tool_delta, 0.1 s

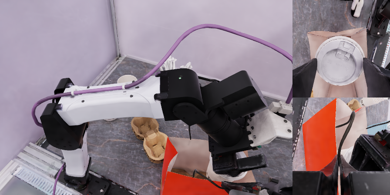R 172 424 130, -70 50 51, 17 -57 80, 3. L 209 430 199, 70 71 -12, -17 0 -98, 77. Camera 733, 0 74 67, 100 0 0

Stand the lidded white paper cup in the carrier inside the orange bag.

R493493498499494502497 L481496533501501500497
